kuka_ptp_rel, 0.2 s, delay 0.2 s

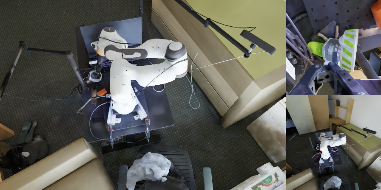R joints 82 78 78 -162 -73 118 -25, -147 267 100, -39 -22 -90, -15 -95 29, 58. Camera 0 -645 1473, 8 44 -90, 98 -19 0

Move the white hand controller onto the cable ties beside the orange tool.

PTP_REL {A1 -0.69, A2 -0.24, A3 0.95, A4 -0.14, A5 0.92, A6 -0.18, A7 -0.45}
GRIP(56.8)
